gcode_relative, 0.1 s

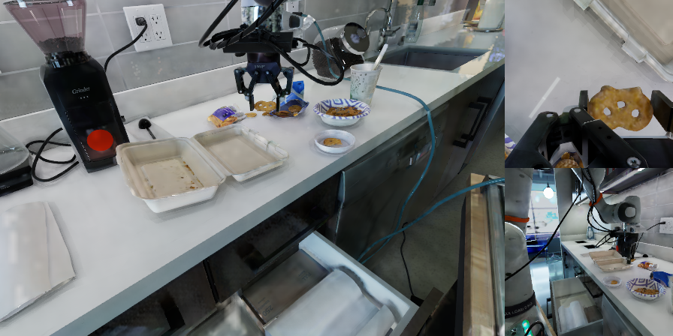R 583 -34 76, 1 1 -100, 94 35 1, 60. Camera 239 466 301, 52 -65 -56, -81 -58 -8

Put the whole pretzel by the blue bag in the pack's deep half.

G91 G1 X2.9 Y14.3 Z2.7 A0.0 B0.0 C-0.6 S20.3
